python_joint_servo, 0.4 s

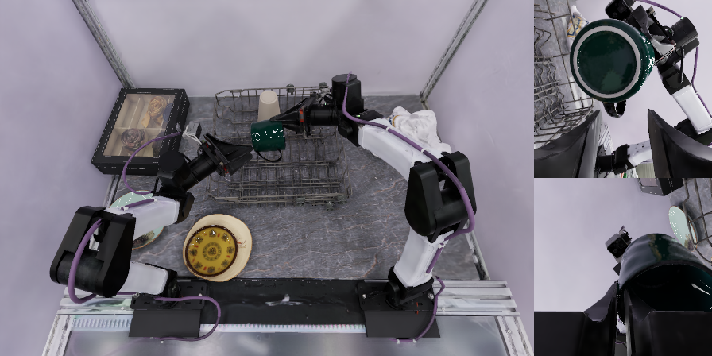R joints 20 108 83 -1 -50 92, 403 10 264, 27 92 -27, -44 -13 -89, 6. L joints -14 83 28 58 37 -80, 325 90 229, 63 -77 5, -19 -9 98, 45. Camera -109 15 853, 49 3 -87, 1 -100 -3
right.servo_j([0.344, 1.876, 1.444, -0.025, -0.868, 1.600])
right.gripper.move(0.006)
left.servo_j([-0.248, 1.440, 0.489, 1.017, 0.639, -1.388])
left.gripper.move(0.045)

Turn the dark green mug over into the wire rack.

right.servo_j([0.329, 1.902, 1.486, 0.065, -0.912, 1.720])
right.gripper.move(0.000)
left.servo_j([-0.301, 1.474, 0.477, 1.126, 0.571, -1.482])
